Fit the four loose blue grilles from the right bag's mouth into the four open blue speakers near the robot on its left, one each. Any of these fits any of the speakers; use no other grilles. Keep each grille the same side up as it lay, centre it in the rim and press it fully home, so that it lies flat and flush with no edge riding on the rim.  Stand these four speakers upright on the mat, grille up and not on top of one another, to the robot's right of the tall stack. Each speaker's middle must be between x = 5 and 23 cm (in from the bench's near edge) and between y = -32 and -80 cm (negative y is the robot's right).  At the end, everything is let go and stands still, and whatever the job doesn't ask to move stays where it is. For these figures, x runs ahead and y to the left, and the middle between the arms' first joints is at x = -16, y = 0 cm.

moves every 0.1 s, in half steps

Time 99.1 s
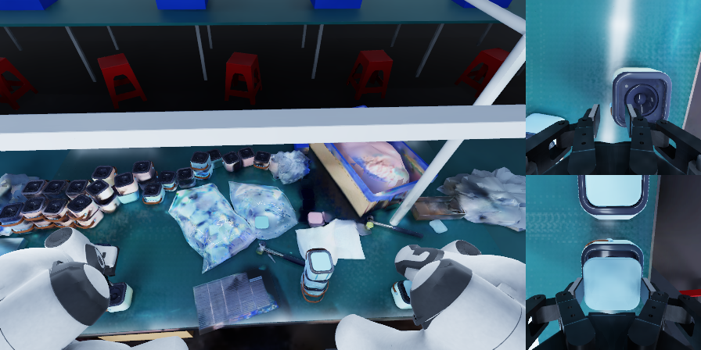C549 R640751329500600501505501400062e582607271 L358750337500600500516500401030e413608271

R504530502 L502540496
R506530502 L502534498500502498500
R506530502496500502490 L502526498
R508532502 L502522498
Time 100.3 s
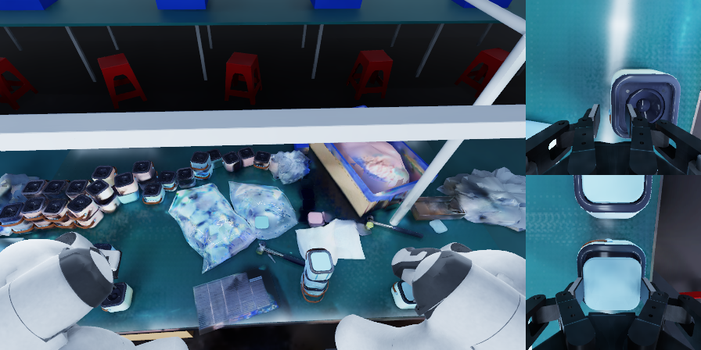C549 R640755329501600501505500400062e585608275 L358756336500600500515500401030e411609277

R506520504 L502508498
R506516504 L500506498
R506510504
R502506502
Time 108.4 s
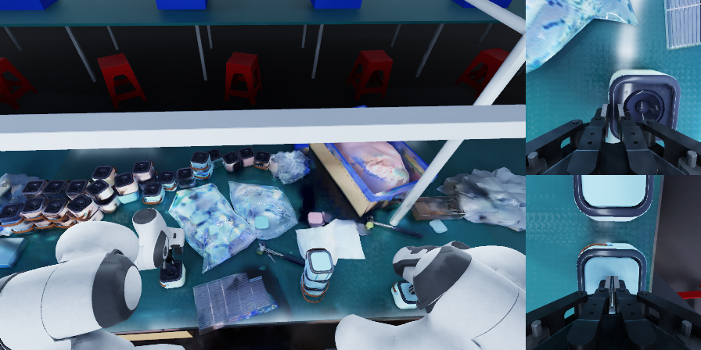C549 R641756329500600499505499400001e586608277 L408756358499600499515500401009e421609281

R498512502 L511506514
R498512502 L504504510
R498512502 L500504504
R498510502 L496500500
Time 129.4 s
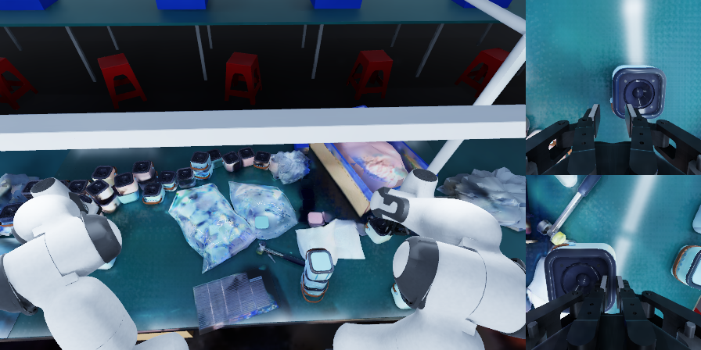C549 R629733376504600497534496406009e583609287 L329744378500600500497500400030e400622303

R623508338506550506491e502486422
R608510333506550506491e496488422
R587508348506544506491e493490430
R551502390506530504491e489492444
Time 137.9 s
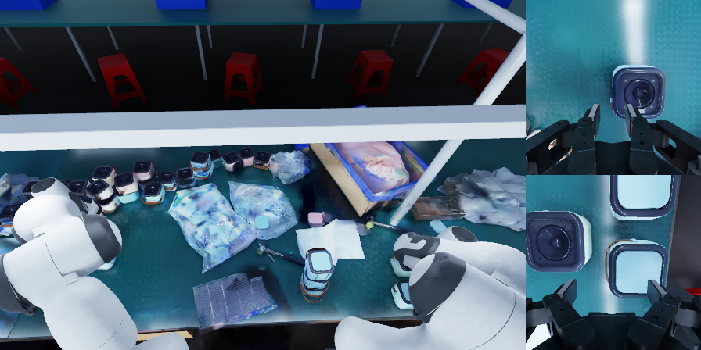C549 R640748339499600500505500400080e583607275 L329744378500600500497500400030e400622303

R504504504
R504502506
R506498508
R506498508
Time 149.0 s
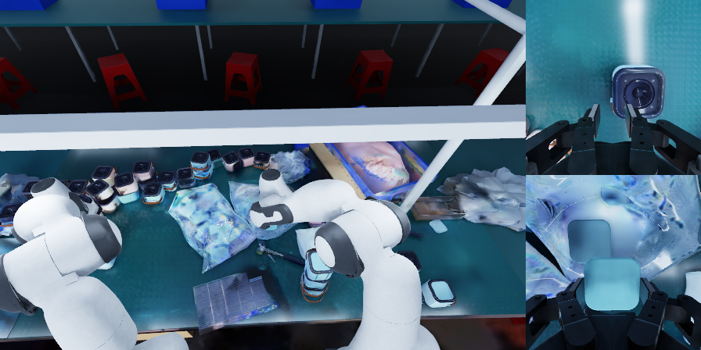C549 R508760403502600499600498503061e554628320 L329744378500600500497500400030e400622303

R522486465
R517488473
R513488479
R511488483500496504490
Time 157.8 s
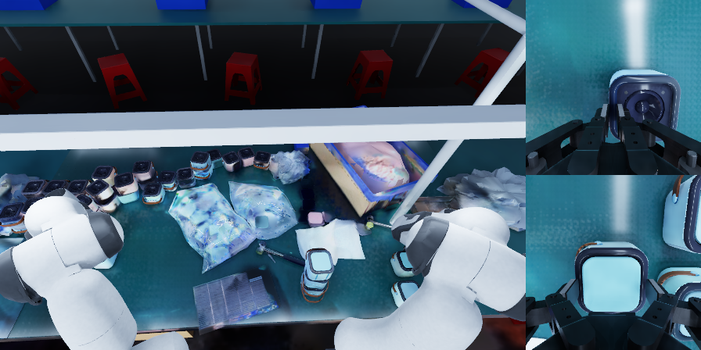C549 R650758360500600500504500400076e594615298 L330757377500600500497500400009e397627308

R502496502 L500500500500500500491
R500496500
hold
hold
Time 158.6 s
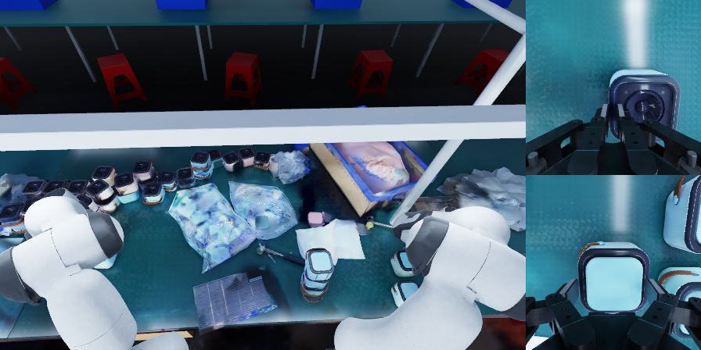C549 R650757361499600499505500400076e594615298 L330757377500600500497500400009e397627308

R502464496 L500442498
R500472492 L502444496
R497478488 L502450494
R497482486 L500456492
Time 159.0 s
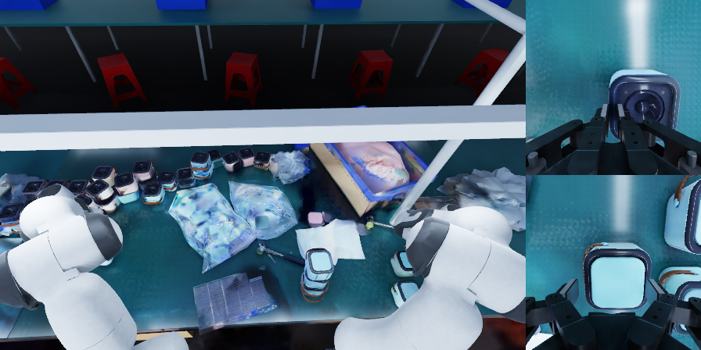C549 R651755362499600500505500400076e594614297 L330751379501600502497502400009e398624306

R497482486 L498460490
R495482488 L497462488
R494486490 L497468488
R492492492 L498472490494500502491
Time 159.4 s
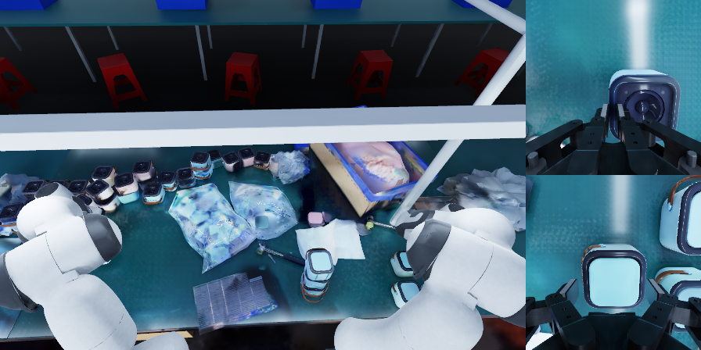C549 R651753361500600499504499400076e593613296 L330748379501600502498502400009e399623304

R492498494 L498476490494500502491
R494502496 L498478490494500502491
R500504500 L498480490494500502491
R502504502 L498480490494500502491
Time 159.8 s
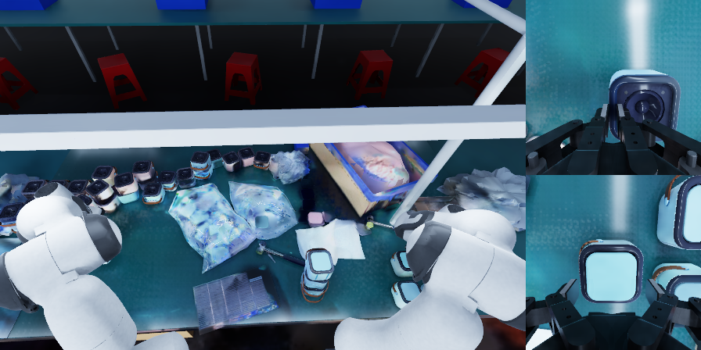C549 R650752360499600499504499400076e592613294 L330748378502600502497502400009e399623304

R504504504 L496480490494500504491
R504504504 L496484494
R504504504 L498490496
R504504504
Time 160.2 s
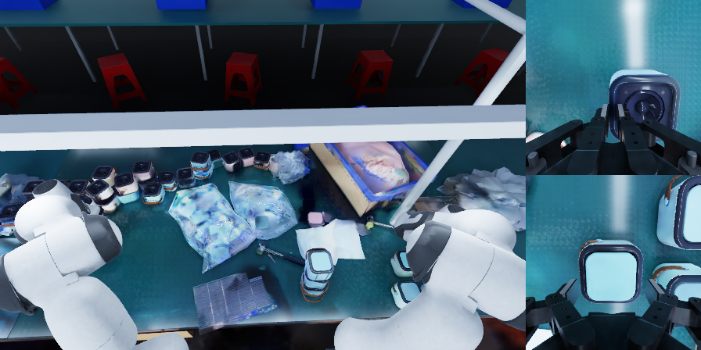C549 R650752360499600499504499400076e592613294 L330745377500600500497500400009e400622303

R504504504 L500504498
R504504504 L500506498
R504504504 L500506498
R504504504 L500506498
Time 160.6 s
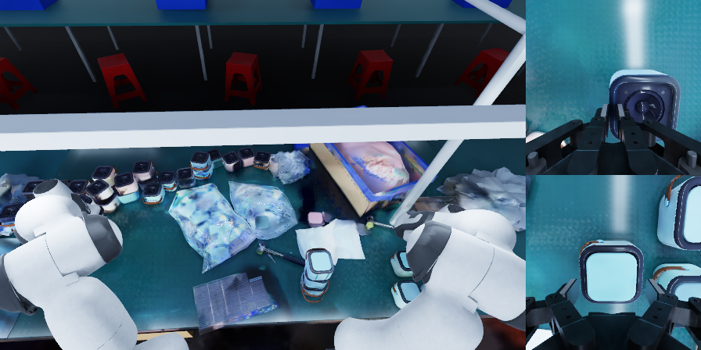C549 R650752360500600500504500400076e592613294 L330745377500600500498500400009e400622303

R504504502 L500506498
R504504502 L500506500
R502504502 L500506500
R502504502 L498504502
R502504502 L498504502
R502504502 L498502502
R502504502 L498502502
L498502502
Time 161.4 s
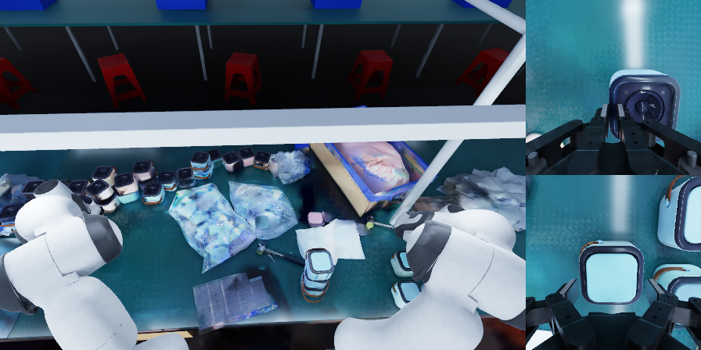C549 R650752360500600500504500400076e592613295 L330745377500600499498499400009e400622303

L498500504
L498500504
L498500504
R502498502500500500460 L528500497
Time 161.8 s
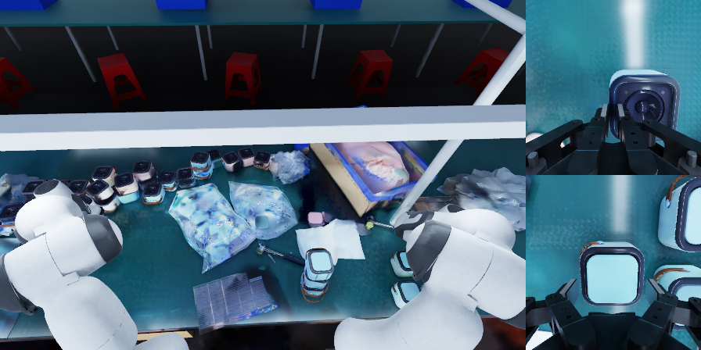C549 R650753360500600500504500400075e592613295 L330746377500600499498499400009e400622303

R500498500500500500460 L558500489
R500500500500500500460 L569500485
R500500498500500500460 L589494478
R500500498500500500460 L599486471
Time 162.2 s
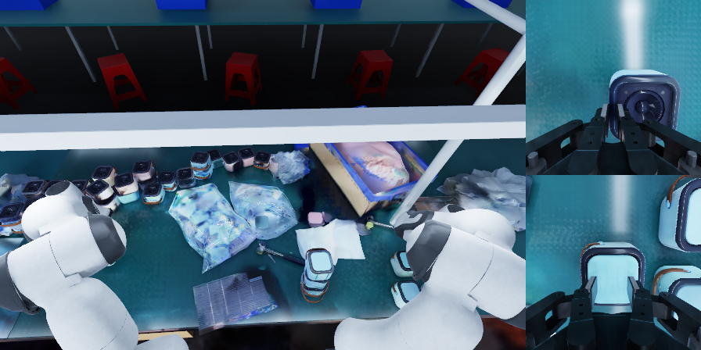C549 R650753361500600500504500400029e592613295 L338748377499600498498498400009e403621302

R500500498500500500464 L605482467
R500500498500500500476 L587480470
R500500498500500500493 L589480470
L591482468
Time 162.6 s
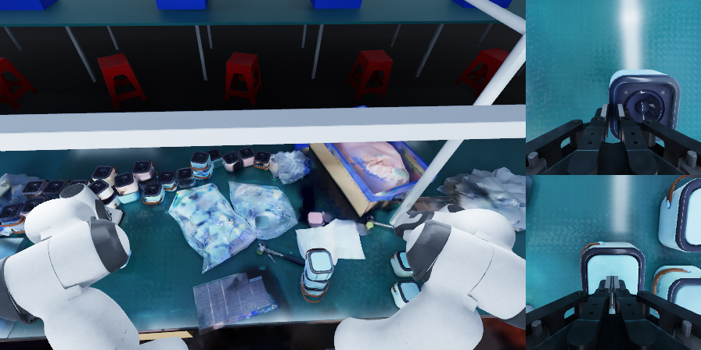C549 R650753361500600500504500400001e592613295 L350748374499600498498498400009e408617297

L599484467
L583484472
L587484472
L589484472
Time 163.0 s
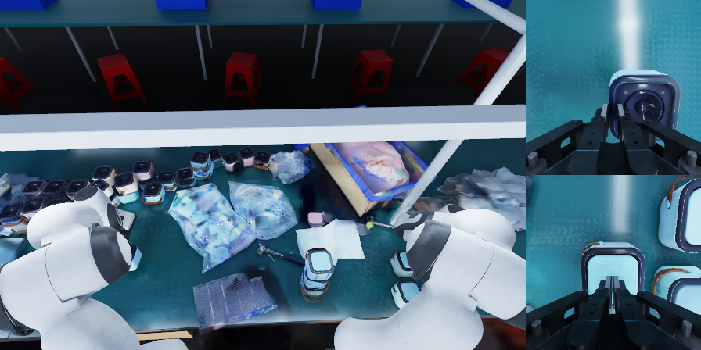C549 R651753361500600500504500400001e592613295 L362747371499600498498498400009e411614292

L597484470
L581484472
L585484472
L587484470
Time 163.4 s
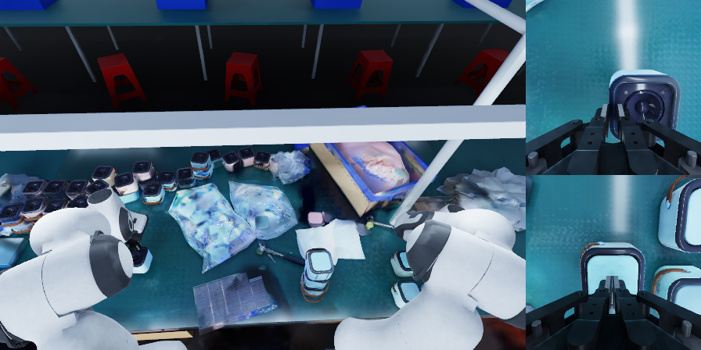C549 R651753361500600500504500400001e592613295 L374747369499600498498498400009e415611287

L595484468
L579484472
L583484472
L585484472
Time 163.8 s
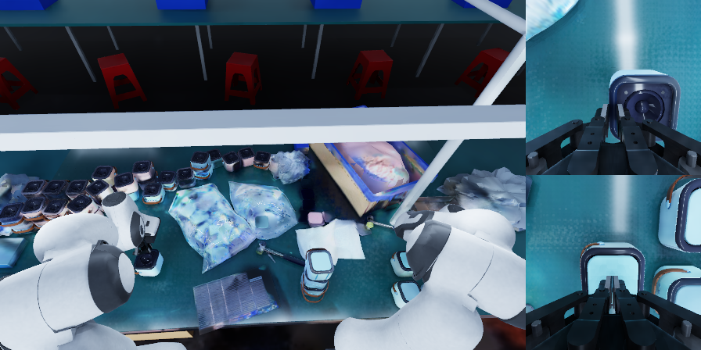C549 R651753360500600500504500400001e592613295 L387747366499600498498498400009e417610283

L593484470
L577484472
R498504500 L579488472
R498508500 L581490470
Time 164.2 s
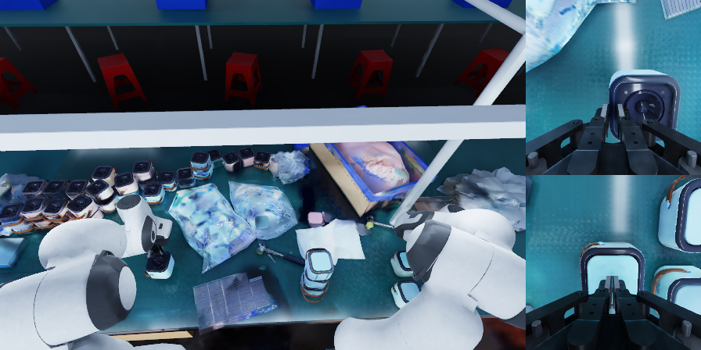C549 R651753360500600500504500400001e593613295 L399747364500600498498498400009e420608278

R498512500 L583494470
R500512500 L571494473
R500514502 L549508480
R500512502 L525518485
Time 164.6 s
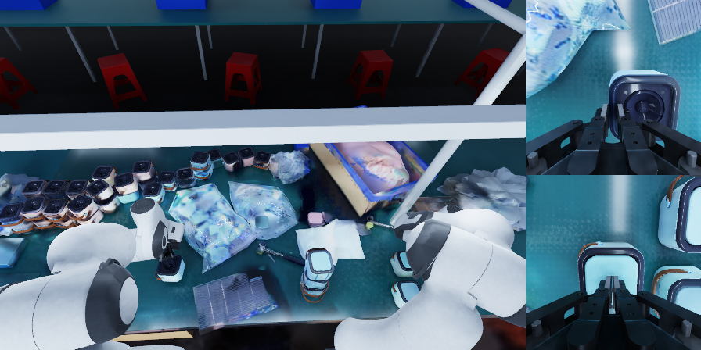C549 R650754360500600499504499400001e593613296 L409749361499600499497499400009e422608276

R500512502 L511526487
R500510504 L506530490
R498508504 L506532494
R498508504 L506530498
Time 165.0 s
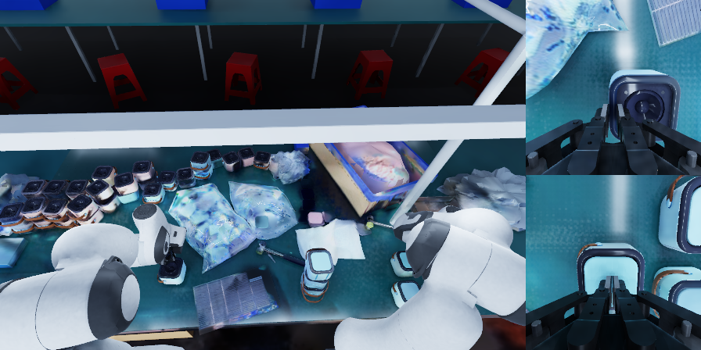C549 R651755360500600499504499400001e593614297 L410752360499600500497500400009e422608278

R498510504 L506526500
R498510504 L506520500
R498516504 L508518500
R498522502 L508516502
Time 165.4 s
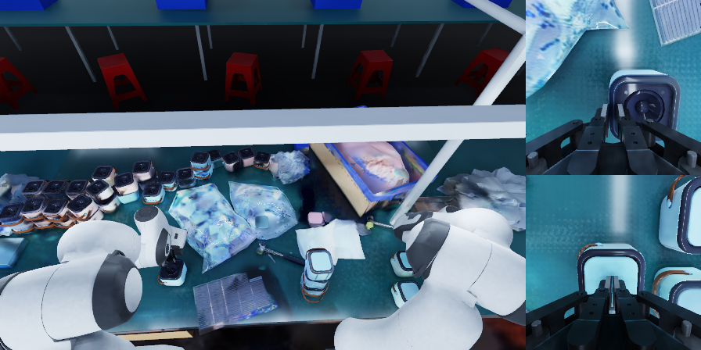C549 R651755360500600499504499400001e593614297 L409755360499600500497500400009e421609281

R498522502 L506512502
R498522504 L506510502
R498520504 L506506500
R498514504 L506504502
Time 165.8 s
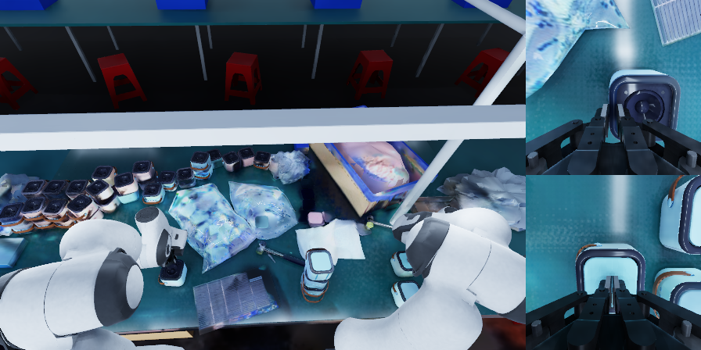C549 R651756360501600499504499400001e594614297 L410756360499600500497500400009e421609282

R498512504 L506502502
R498512504 L506502502
R498512504 L506502502
R498512504 L504502500
R498512504
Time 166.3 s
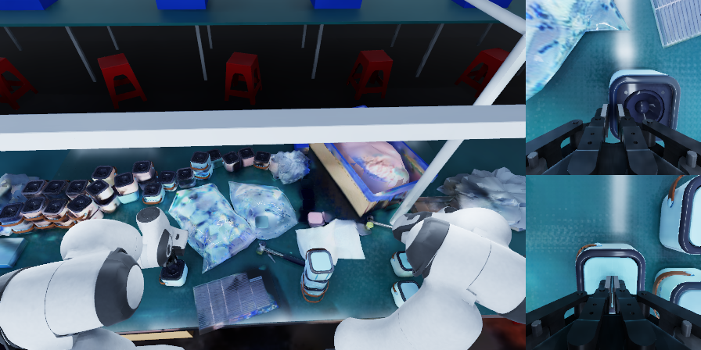C549 R651756360501600499504499400001e594614297 L410756360499600500497500400009e421609282

R498512504
R498512504
R498512504
R498512504
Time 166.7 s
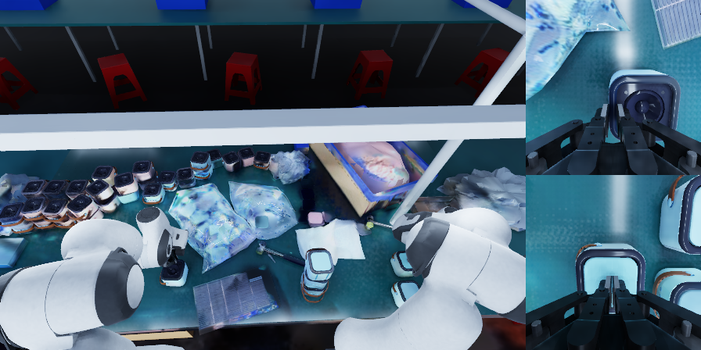C549 R651756360501600499504499400001e594614297 L410757360499600500498500400009e422609283

R498512504
R498512504
R498512504
R496482504502500502529 L498498500500502498540
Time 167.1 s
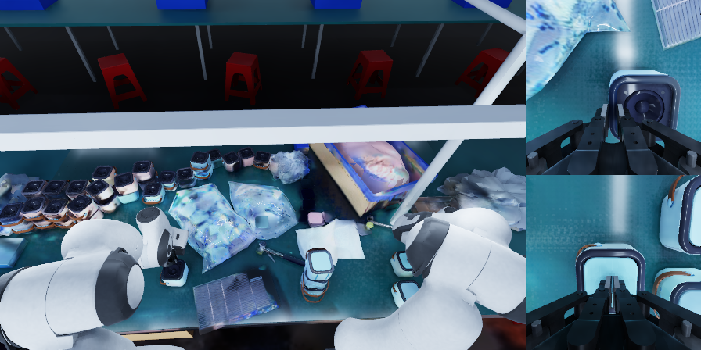C549 R651756360501600499504499400001e594614297 L411757360500600500498500400009e422609283

R494452506502500502529 L498496500500502498540
R494446506502500502529 L498496500500502500540
R471434515502498502515 L498494500500502500540
R447426522 L498490500500502500540
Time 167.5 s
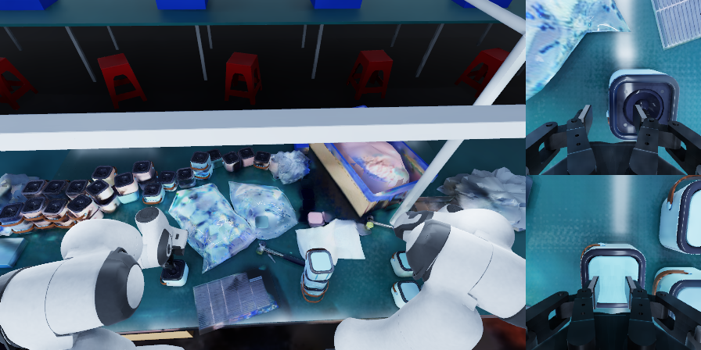C549 R650752361501600500505500400030e592613295 L410757360500600500498500400053e421609283

R429424527500498502500 L498488500500502500538
R409436534500492502500 L496470498500502500525
R399450535500486502500 L492452496500502500513
R393462533500484502500 L490434492
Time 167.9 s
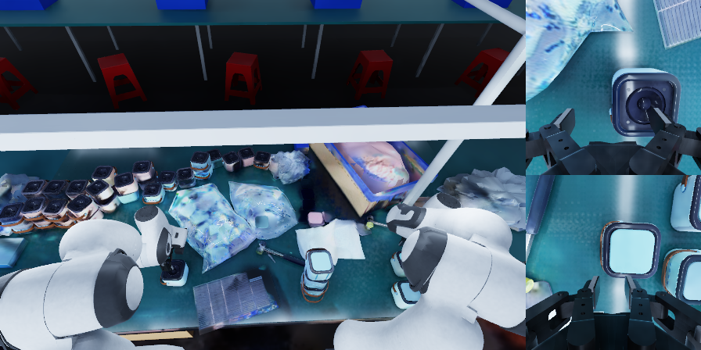C549 R640745368501600500510500400030e588611291 L410754361500600501498501400085e422609281

R419474516500488502500 L492442490
R421476514500488502500 L465446484
R421474516500486502500 L441454475
R409472522500484502500 L417460470
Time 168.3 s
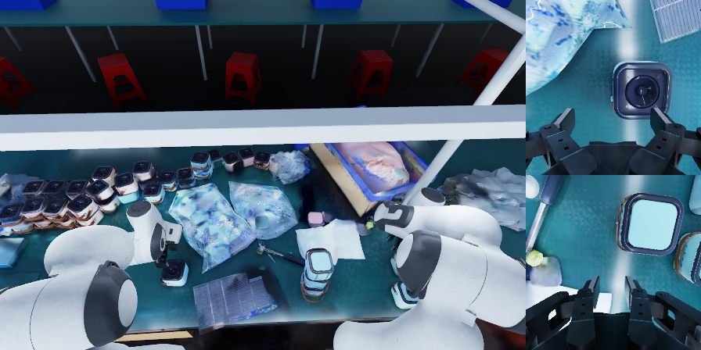C549 R629745372500600500517500402030e585610290 L406748361501600501498502400085e421608275

R425472515500488502500 L431470471
R421472516500488502500 L425478471
R421470516498488500500 L423484472
R411470518498486500500 L411486470496504502500
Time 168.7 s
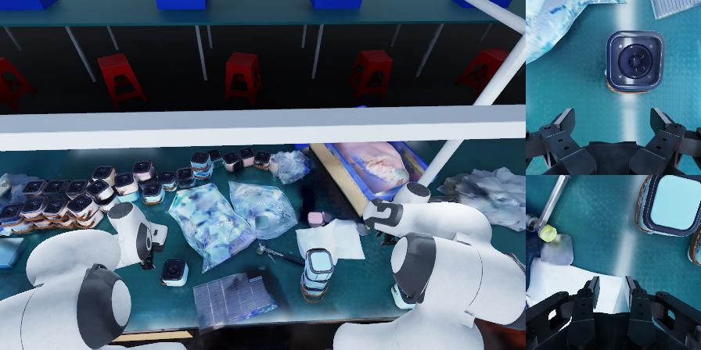C549 R619744377500600500525500403030e583610291 L395746358501600502499502400085e420607272

R427472513498488500500 L427488473494502502500
R423470518500488500500 L421490474494502504500
R423470520500486500500 L417490474494504504500
R415468524500484500500 L407492472494506504500
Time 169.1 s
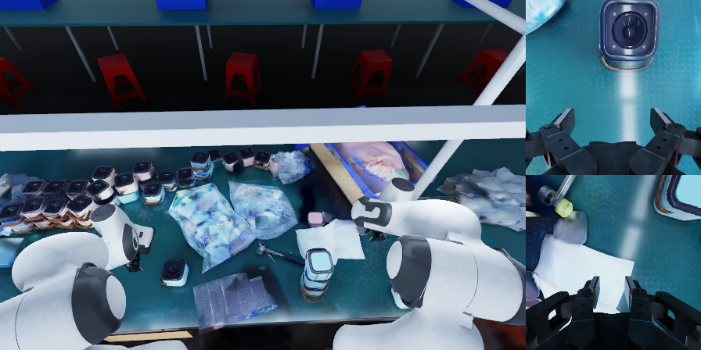C549 R610743380500600500531500405030e581610291 L385745356501600503500503400085e418607271

R431470519498488500500 L423496474494506504500
R429468523498488500500 L417498474492504504500
R429468525498488500500 L417502474492504502500
R429468527498486500500 L413502476492504502500
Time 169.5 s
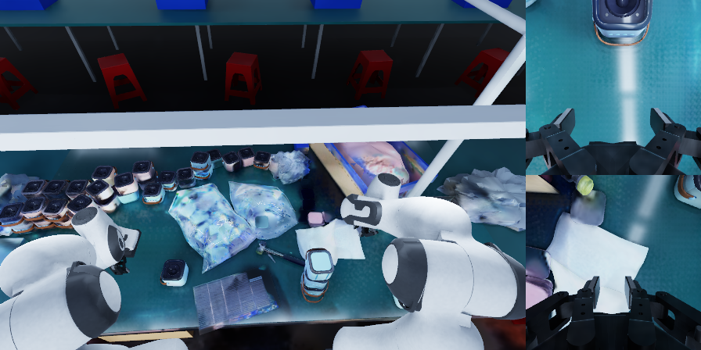C549 R599741384500600500538500407030e579610291 L374743353501600504500504400085e417608271

R433472525498488500500 L419504478490504502500
R441476521498490500500 L429504479490504502500
R451478516498492500500 L443504483492504502500
R461482514498494500500 L453504486492504502500
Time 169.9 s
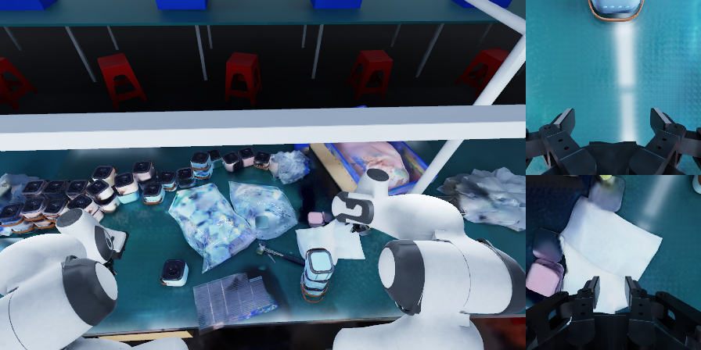C549 R590739388500600501544501410030e577610291 L363743351500600503499503400085e414608273

R466484512498494500500 L461504486492504500500
R472486511 L465504486492504500500
R474486511 L469504485492504500500
R474486511496496500500 L471504487494502500500
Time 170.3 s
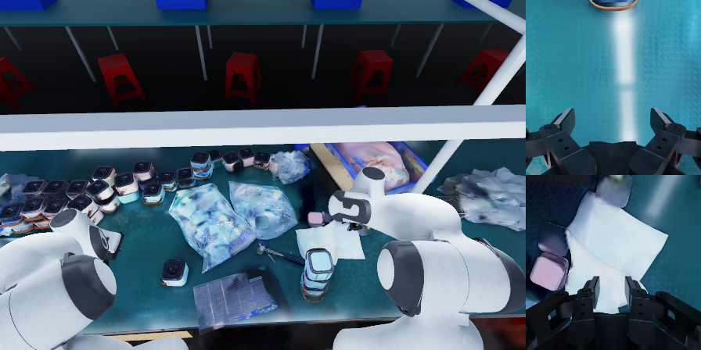C549 R587738389500600501546501411030e577610291 L359743351500600503499503400085e413608274

R474488511 L471504487494502500500
R472490511 L473504487494502500500
R478492509 L479502487494502500500
R484494507 L485504489494502498500
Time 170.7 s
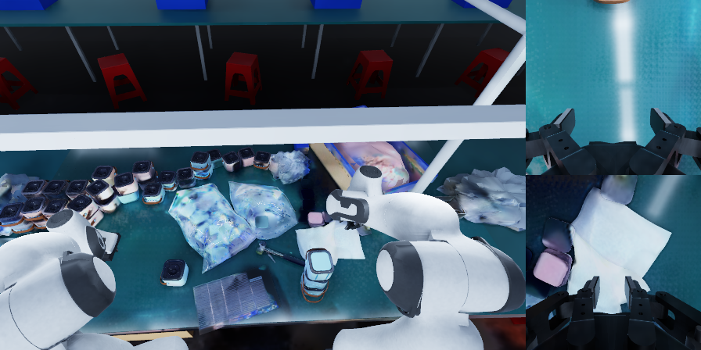C549 R585738390500600501547501412030e576610291 L356743350500600503499503400085e413609275

R488494507 L490504490494502498500
R490494506 L492504490494502498500
R490496506 L492502490494502498500
R492498506 L492502490494502498500
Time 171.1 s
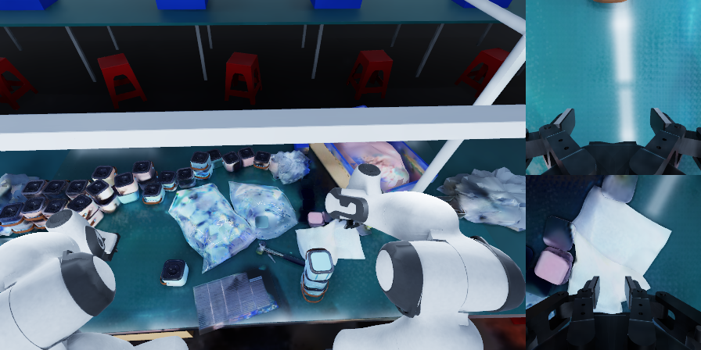C549 R583737391500600500547500412030e576610292 L356743349500600502498502400085e413609275

R496500502 L492502492
L494502496
hold
hold
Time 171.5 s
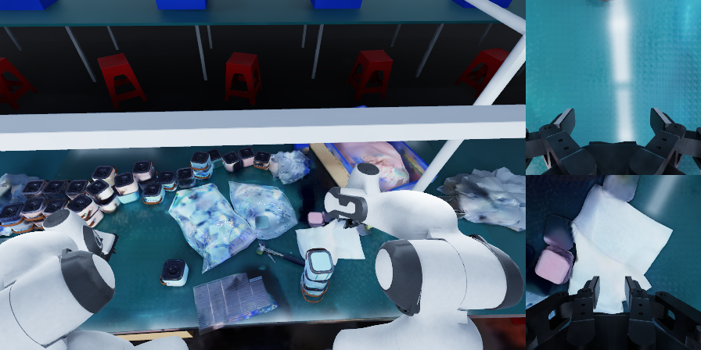C549 R583737391500600499547500412030e576610292 L355744349501600500498500400085e412609276

hold
hold
hold
hold
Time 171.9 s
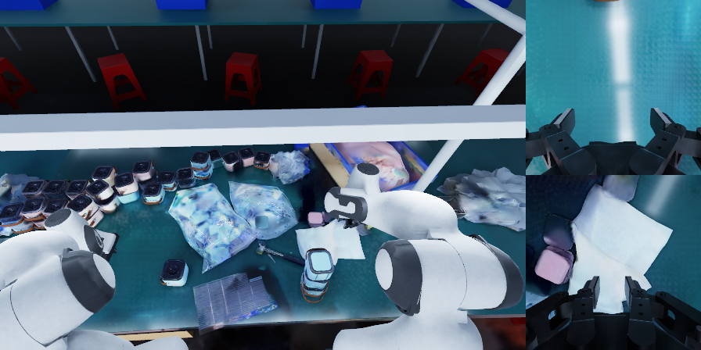C549 R583737391500600499547500412030e576610292 L355744349501600500498500400085e412609276

hold
hold
hold
hold
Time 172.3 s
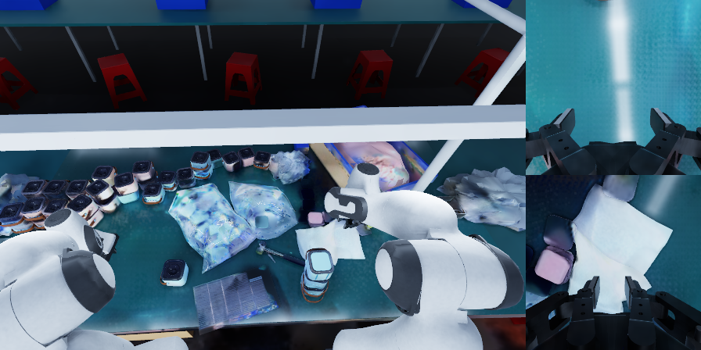C549 R583737391500600499547499412030e576610292 L355744349500600500497500400085e412609276

hold
R488498507500496500500e498500502
R445498525500486500500e491504516
R378496550500472498500e480512537
R293498570500456498500e463522562
R209504577498442498500e442534585
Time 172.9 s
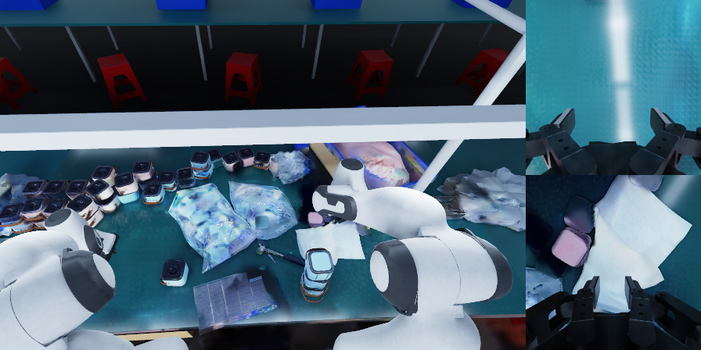C549 R566735396501600501560500420030e573611295 L355744349500600500497500400085e412609276

R266510559498456500500e451532574
R226516541496450500500e434542583
R186520512496442498500e412552582
R260518507498456498500e429544565
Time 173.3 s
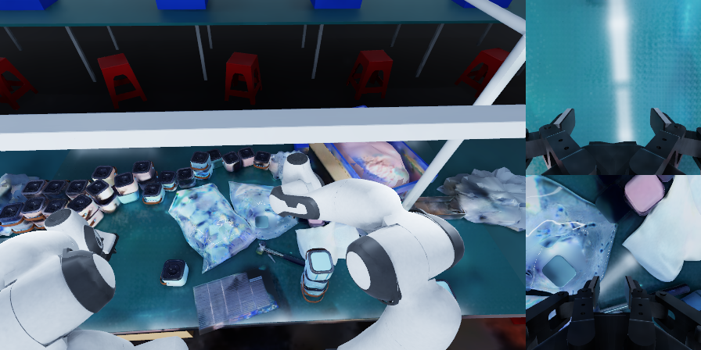C549 R522735400502600501579499439030e563616304 L355744349500600500498500400085e412609276

R198518472498450500500e405554560
R297516477498466500500e432542543
R241516438498454500500e408552538
R193518388498446500500e383564527
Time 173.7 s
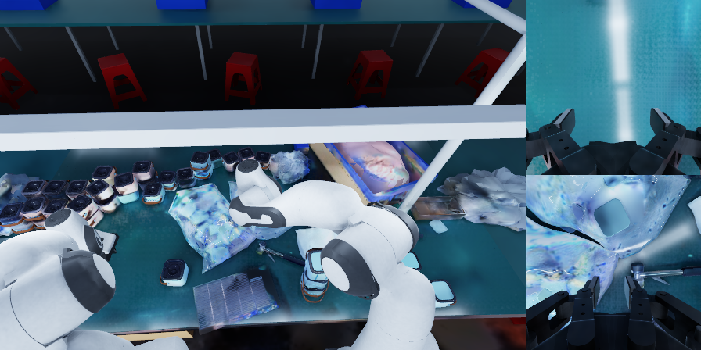C549 R484737392502600501591498459030e550622309 L355744349500600500498500400085e412609276

R255514405498458502500e405554520
R231518362498456502500e390562507
R244520340498456502500e388566495
R319516386498468502500e418554498
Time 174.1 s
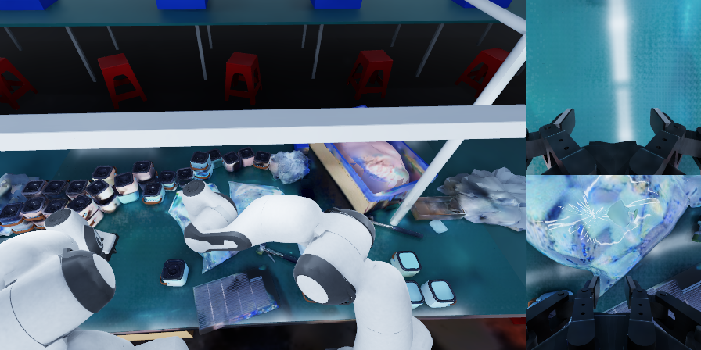C549 R444739369501600501598499482030e536629309 L355744349500600500498500400085e412609276

R328516374496470502500e418554492
R359514386496472502500e429550489
R390510411498478502500e444542493
R427508445498486502500e462532496
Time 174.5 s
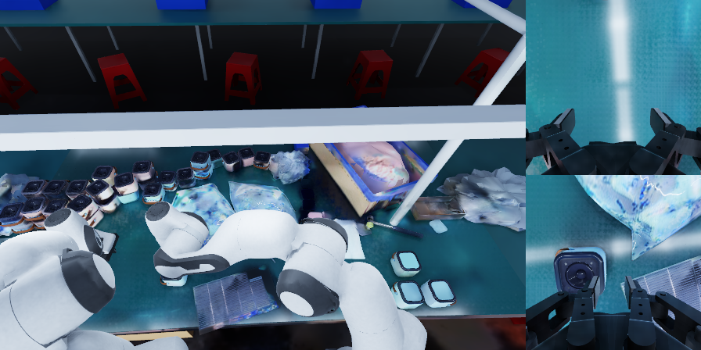C549 R424741351501600501600500496030e526634306 L355743349500600500498500400085e412609276

R461504478498494500500
R484502501
R490500508
R490500504
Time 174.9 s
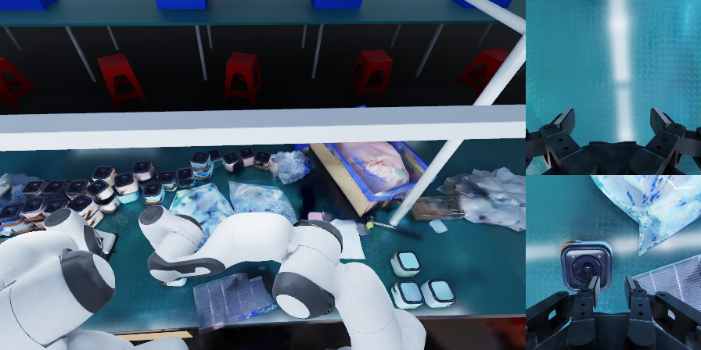C549 R421741350501600500600499497030e524636306 L355743349500600500498500400085e412609276

R490502500
R490502498
R492502496
R494502496
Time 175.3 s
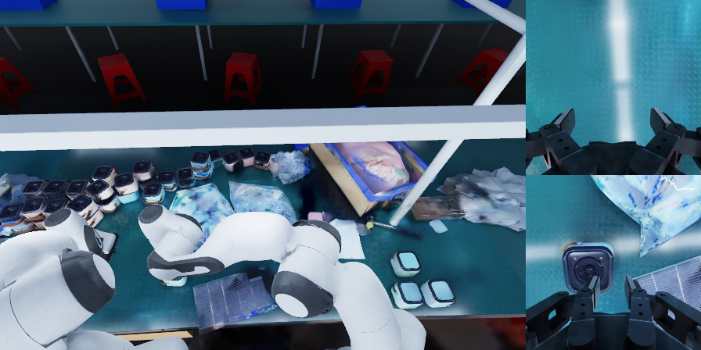C549 R421741351501600500600499496030e524636307 L355743349500600500498500400085e412609276

R496500494
R498498496
hold
hold
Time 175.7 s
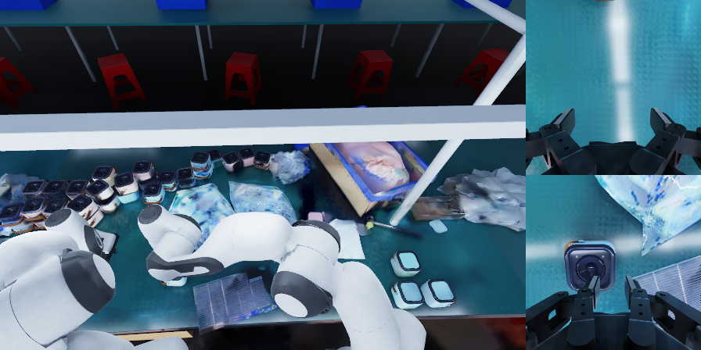C549 R420741350501600500600499497030e523637307 L355744349500600500498500400085e412609276

hold
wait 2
R502524500
R502544498
R502554498
